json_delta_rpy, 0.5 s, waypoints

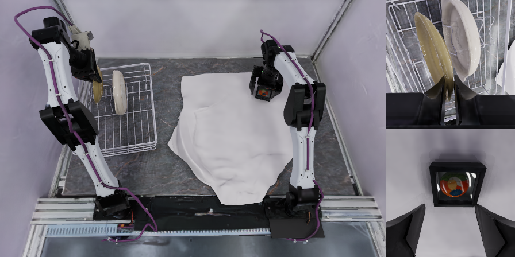R 493 -265 40, 20 -8 -98, -28 -96 2, 82. L 426 398 222, 41 -22 -89, -3 -97 22, 9. Camera -160 47 890, 49 0 -87, -1 -100 -1

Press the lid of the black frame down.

{"right": {"position": {"x": 19.9, "y": -10.8, "z": -14.0}, "rotation": {"roll": -0.8, "pitch": -3.1, "yaw": -0.4}, "grip": 1.00}, "left": {"position": {"x": 0.7, "y": 0.1, "z": 3.3}, "rotation": {"roll": 0.3, "pitch": -0.5, "yaw": -0.1}, "grip": 0.00}}
